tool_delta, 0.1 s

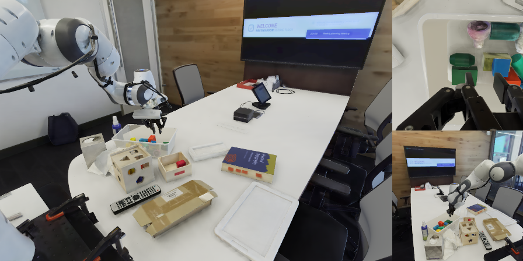R -223 501 987, 7 99 15, -99 5 15, 31. Camera 643, -1 45 89, 100 2 0

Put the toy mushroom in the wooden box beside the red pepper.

R495505532492498491499
